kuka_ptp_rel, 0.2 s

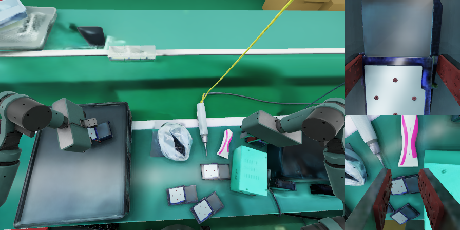R joints 165 -101 68 49 33 -109 -125, 567 -225 173, 8 25 -96, -36 -89 -27, 22. L joints -146 -86 117 -63 -37 102 42, 604 321 168, 9 -24 -97, -93 -36 0, 65. Camera 396 74 759, 42 -5 -91, -5 -100 4

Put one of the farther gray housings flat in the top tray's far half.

L: PTP_REL {A1 0.70, A2 0.03, A3 0.10, A4 0.53, A5 0.29, A6 -1.21, A7 0.57}
L: GRIP(30.7)
